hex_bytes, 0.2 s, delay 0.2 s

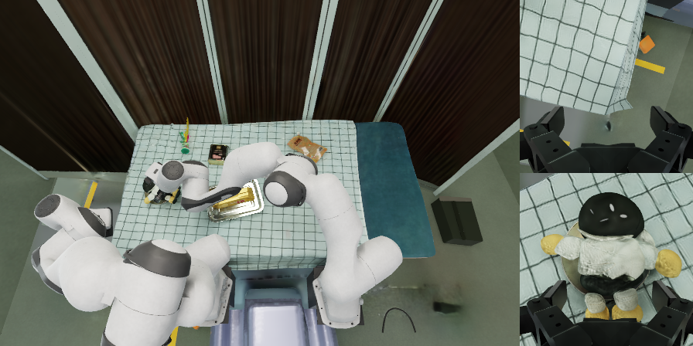R -433 1133 532, -39 90 20, 46 0 89, 85. L -568 1018 282, 0 100 0, 25 0 -97, 85. Camera 1208, -2 88 47, 100 2 0

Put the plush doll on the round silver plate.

7FC7F858680471280D002800800800800800800000
